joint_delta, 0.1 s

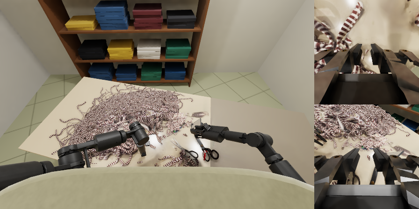R joints -90 64 77 -93 53 49 -40, 544 -224 176, 53 49 -69, 67 -74 -1, 31. L joints -116 -108 156 -36 -18 63 18, 461 110 30, 1 -3 -100, -97 -25 -1, 21. Torso joints 337. Base. Camera 120 0 944, 64 2 -77, 0 -100 -2

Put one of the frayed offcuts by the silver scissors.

R500500500500500500500501 L504496491500509504504501 B500500500
